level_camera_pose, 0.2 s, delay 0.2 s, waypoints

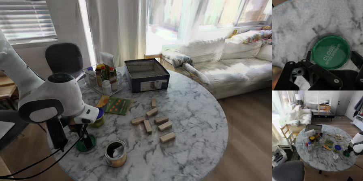R -229 553 369, 0 100 1, -62 0 79, 88. Camera 565, 0 58 81, 100 0 0
R443638342500600501438500579088

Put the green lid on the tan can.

R443640342500600501438500578088
